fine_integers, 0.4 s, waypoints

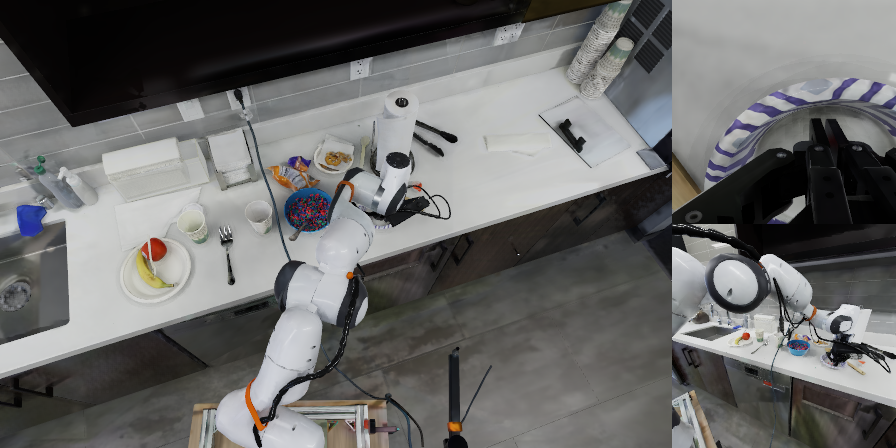R 677 -335 21, 0 -2 -100, -52 85 -2, 6. Camera -52 -147 1360, 47 -1 -88, -1 -100 0
67737,-33516,2069,8461,-30213,265,630

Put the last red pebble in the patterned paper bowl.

68954,-33202,2655,8682,-30490,469,11
